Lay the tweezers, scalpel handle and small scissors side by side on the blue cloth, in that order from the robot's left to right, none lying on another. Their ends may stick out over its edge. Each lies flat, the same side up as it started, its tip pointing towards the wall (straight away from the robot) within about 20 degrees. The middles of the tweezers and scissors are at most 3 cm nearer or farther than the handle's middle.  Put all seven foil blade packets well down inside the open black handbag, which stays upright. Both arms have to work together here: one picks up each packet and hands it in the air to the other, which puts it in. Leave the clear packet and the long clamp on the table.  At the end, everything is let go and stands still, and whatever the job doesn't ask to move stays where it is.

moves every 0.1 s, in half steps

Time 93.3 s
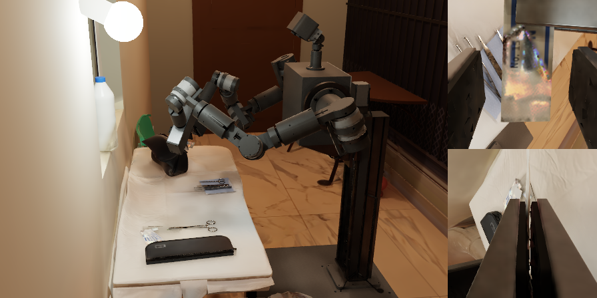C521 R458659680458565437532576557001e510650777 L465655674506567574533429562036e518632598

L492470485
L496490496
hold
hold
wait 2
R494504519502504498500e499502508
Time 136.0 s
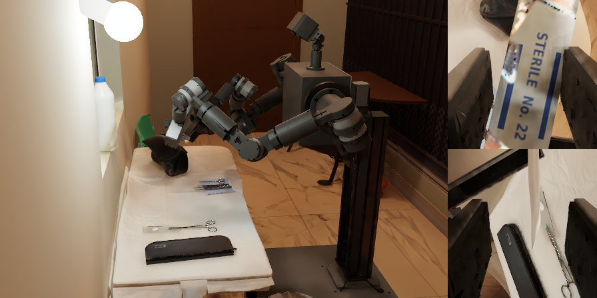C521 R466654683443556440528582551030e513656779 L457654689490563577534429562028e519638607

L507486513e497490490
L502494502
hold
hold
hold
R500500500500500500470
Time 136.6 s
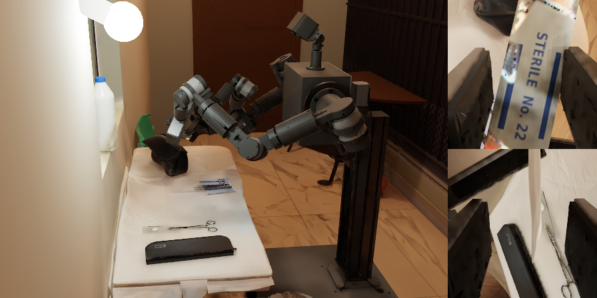C521 R466654683443556440528582551019e513656779 L457652690490563577534429562028e519636606

R500500500500500500470
R500500498500500500492
R500500498
L500502500500500500507
hold
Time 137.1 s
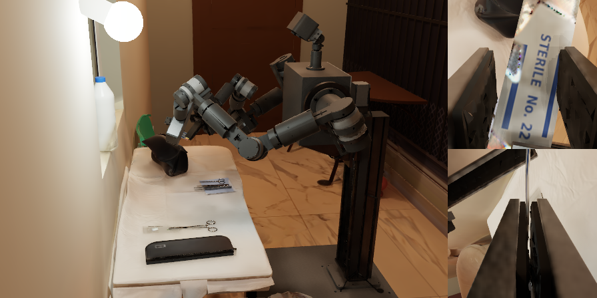C521 R465655684443557441528582550001e513656779 L457652689490563577534429562025e519636606

hold
L500500500500500500507
L500500500500500500516
L500498500500500500517
L493478487500500500505
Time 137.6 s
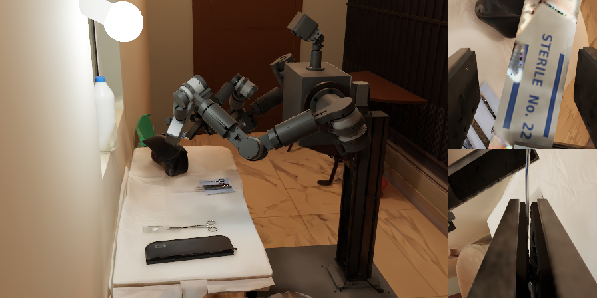C521 R465654684443557440528582550001e513656779 L457652689490563577534429562040e519636606

L486460476
L490470485
L496490496e499490488
Le499498490
hold
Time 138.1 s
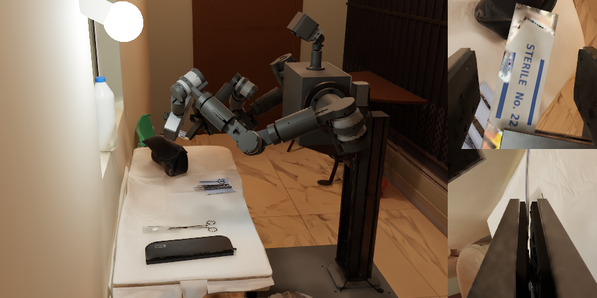C521 R465654684443557440528582550001e513657781 L455647687490563577535429562040e517631604

hold
hold
R492508521500504496500e499502510
R472526577505516486500e495508532
R455548646511528475500e494510558
R453560698514536465500e494514580
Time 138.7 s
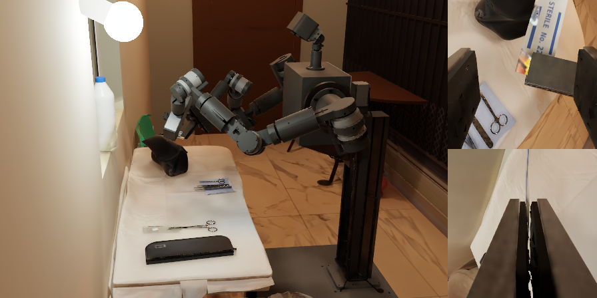C521 R459661705443567452545574549001e512658788 L455647687490563577534429562040e517631604

R468562728516540461500e499512590
R492554730516540463500e502510593
R512542710515534469500e509508587
R521528669512526477500e511504569
R517514604508516485500e508502543
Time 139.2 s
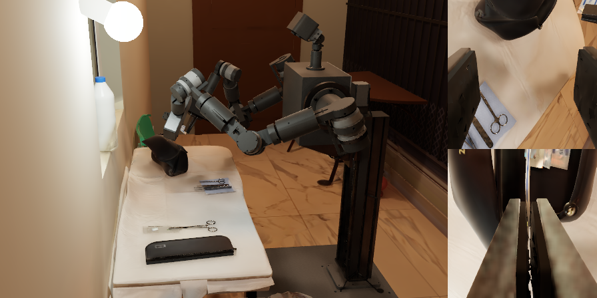C521 R459672757454586477576551539001e513660808 L455647687490563577534429562040e517631604

R508504539503506494500e502500516
R501500506
hold
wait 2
R493512493e504504500
R472540479496500498500e510514499
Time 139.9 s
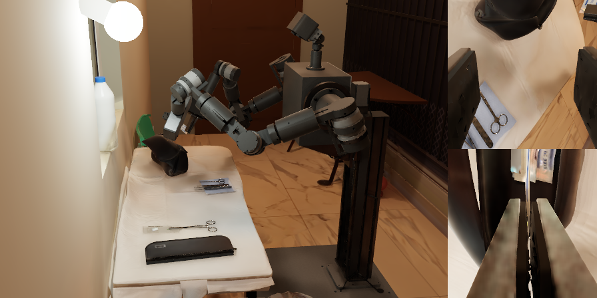C521 R458675758455587478578550538001e514661810 L455647687490563577534429562040e517631604

R449576467e518524498
R437604465e523528494
R438616473e525530495
R451606485502500500500e523526496
R471570493e514516497
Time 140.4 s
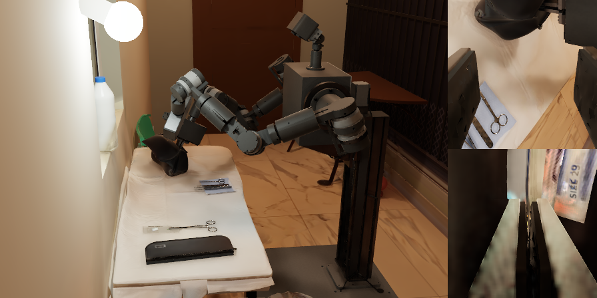C521 R444700752456587478579549537001e519667810 L455647687490563577534429562040e517631604

R490528497e506506499
R498506498
hold
hold
hold
R502500500502500502514
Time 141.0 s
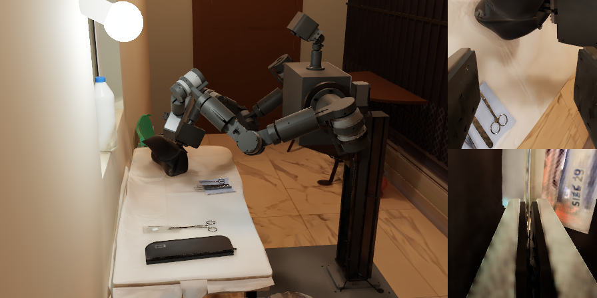C521 R443702752455587478578550538004e520668809 L455647687490563577534429562040e517631604

R502500500502500502510
R502498502
R500496502
R521460510
R540422518
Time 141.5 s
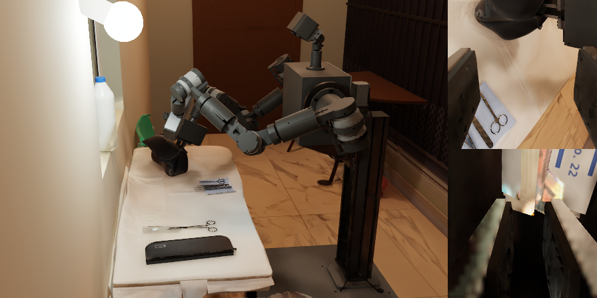C521 R448694753455587478578550538011e519666810 L455647687490563577534429562040e517631604

R546408525
R546410525
R546410523
R546408523
R525446515
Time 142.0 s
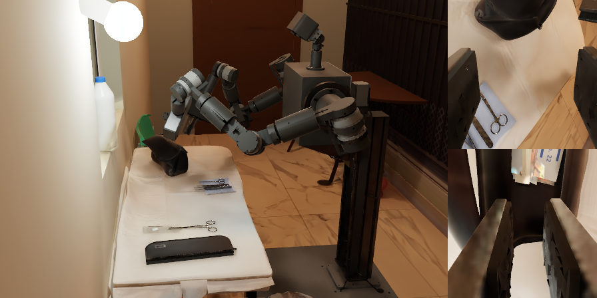C521 R458673759455587478578550538011e514660810 L455647687490563577534429562040e517631604

R506486505
hold
hold
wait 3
R514474505500500500529
R527448513500500500529
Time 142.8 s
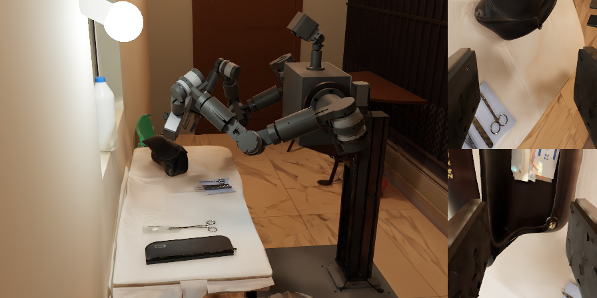C521 R460670760455587478578550538036e512659810 L455647687490563577534429562040e517631604

R517462508500500500509
R504488500
hold
hold
hold
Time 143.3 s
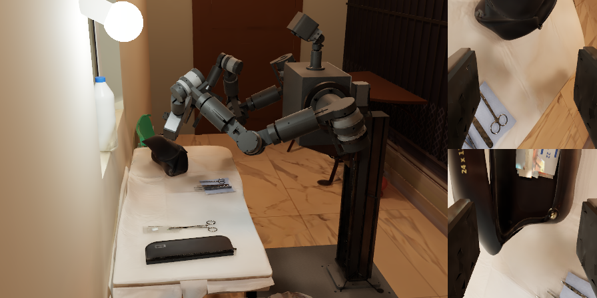C521 R462666760455586478578550538040e511656809 L455647687490563577534429562040e517631604

hold
hold
hold
hold
hold
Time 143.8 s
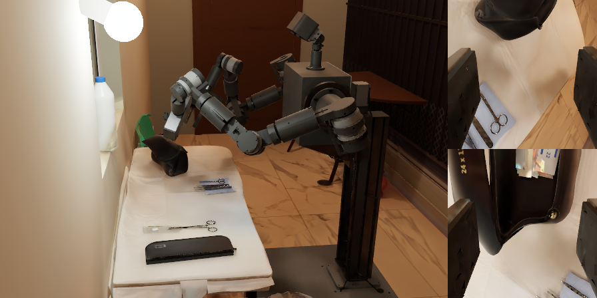C521 R462666760455586478578550538040e511656809 L455647687490563577534429562040e517631604

hold
hold
hold
hold
hold
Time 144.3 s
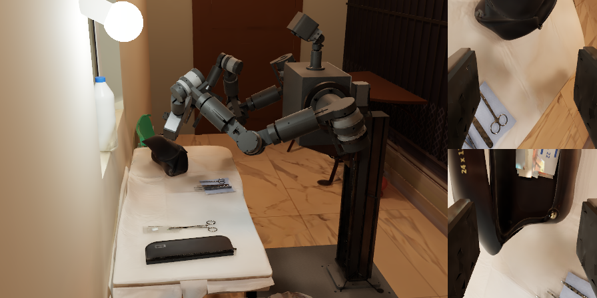C521 R462666760455586478578550538040e511656809 L455647687490563577534429562040e517631604

done
